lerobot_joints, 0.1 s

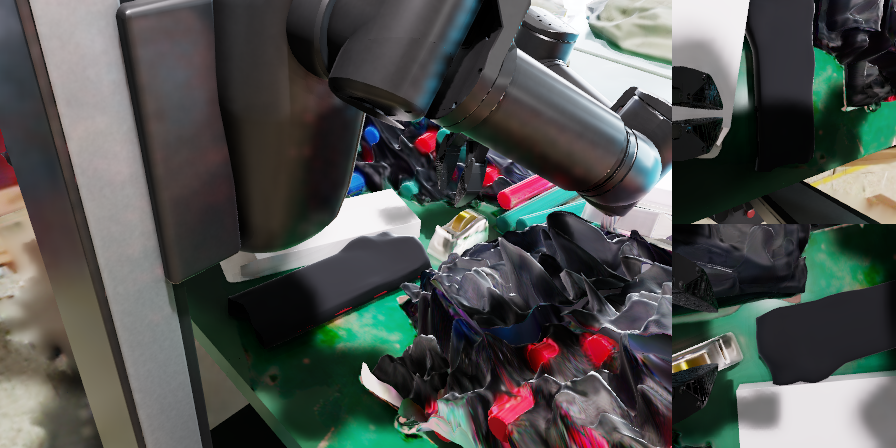R joints -57 -30 68 -99 20 -2 96, 378 -37 147, -16 10 -98, 43 90 2, 51. L joints 54 54 21 -143 -6 11 -72, 145 193 129, -16 -58 -80, -97 24 1, 6. Camera -402 -561 716, 57 59 -57, 72 -70 0
{"right_j1.pos": -57.4, "right_j2.pos": -29.6, "right_j3.pos": 68.0, "right_j4.pos": -99.2, "right_j5.pos": 20.0, "right_j6.pos": -2.1, "right_j7.pos": 95.8, "right_grip.pos": 55, "left_j1.pos": 54.4, "left_j2.pos": 54.4, "left_j3.pos": 21.3, "left_j4.pos": -142.7, "left_j5.pos": -5.9, "left_j6.pos": 10.7, "left_j7.pos": -72.4, "left_grip.pos": 6}

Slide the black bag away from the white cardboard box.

{"right_j1.pos": -60.7, "right_j2.pos": -26.1, "right_j3.pos": 76.3, "right_j4.pos": -95.6, "right_j5.pos": 21.2, "right_j6.pos": -5.9, "right_j7.pos": 91.0, "right_grip.pos": 54, "left_j1.pos": 52.3, "left_j2.pos": 55.7, "left_j3.pos": 11.6, "left_j4.pos": -133.7, "left_j5.pos": -6.2, "left_j6.pos": -1.2, "left_j7.pos": -68.7, "left_grip.pos": 0}
